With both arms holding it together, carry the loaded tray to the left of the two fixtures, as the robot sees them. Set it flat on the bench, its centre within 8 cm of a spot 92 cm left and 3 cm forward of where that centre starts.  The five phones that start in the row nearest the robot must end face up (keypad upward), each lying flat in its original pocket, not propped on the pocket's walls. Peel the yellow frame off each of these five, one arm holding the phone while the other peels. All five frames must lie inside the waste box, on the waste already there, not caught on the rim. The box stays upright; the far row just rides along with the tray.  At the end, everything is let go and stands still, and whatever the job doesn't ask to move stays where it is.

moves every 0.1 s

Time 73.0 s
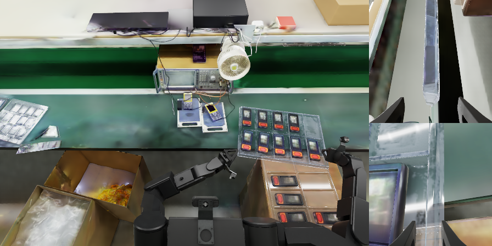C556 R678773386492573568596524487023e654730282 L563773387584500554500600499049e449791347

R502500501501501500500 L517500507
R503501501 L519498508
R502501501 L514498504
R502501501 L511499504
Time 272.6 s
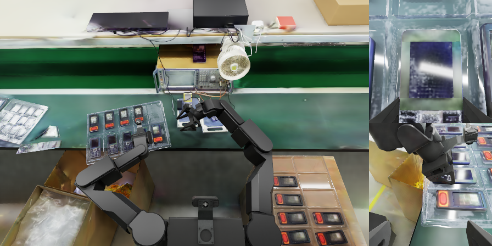C556 R486733406414547478475500597070e580720368 L435772410487582556598501521054e389730335

L502506498
L502503499
L502504499
L502504499
L502504498
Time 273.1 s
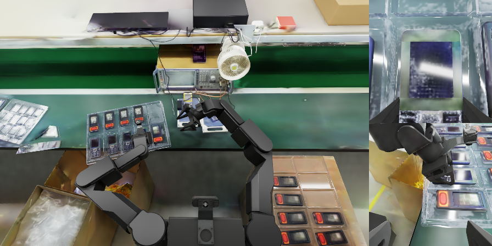C556 R486733406414547478475500597070e580720368 L435773410488582556598500522054e389731335

L501503499
hold
hold
hold
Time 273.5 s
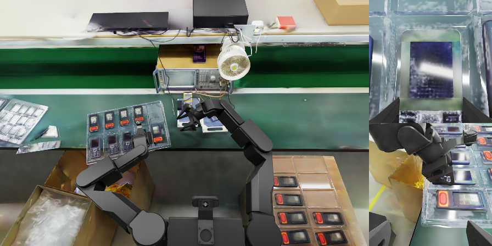C556 R486733406414547478475500597070e580720368 L435773410488582556598500522054e389731335

hold
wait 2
L501500500500499500514
L501500500500499500506
L502501500
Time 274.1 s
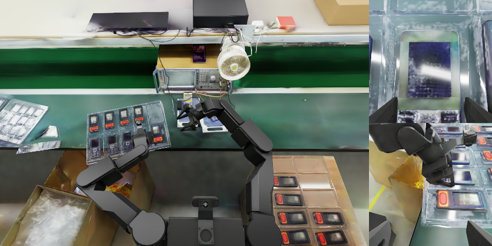C556 R486733406414547478475500597070e580720368 L435773410488582555597500522061e389731335

hold
hold
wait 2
L505482502501500501505
L509464504501500501505
